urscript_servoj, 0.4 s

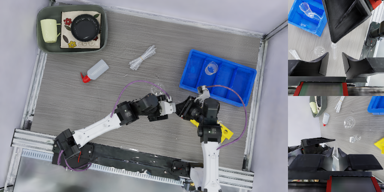R joints 7 72 65 -42 -38 32, 280 -148 231, 44 68 -60, 3 -67 -74, 15. L joints -52 101 89 -31 17 14, 263 -95 200, 20 -73 -65, -96 -28 2, 48. Camera 147 -22 1526, 12 1 -99, 18 -98 1
servoj([0.1186, 1.2616, 1.1355, -0.7245, -0.6596, 0.5577]) # right
rq_move(211) # right
servoj([-0.9038, 1.7695, 1.5573, -0.5329, 0.3038, 0.2441]) # left
rq_move(113) # left

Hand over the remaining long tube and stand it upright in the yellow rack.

servoj([0.1167, 1.2593, 1.1381, -0.7296, -0.6771, 0.5568]) # right
rq_move(255) # right
servoj([-0.9018, 1.7587, 1.5500, -0.5331, 0.3061, 0.2444]) # left
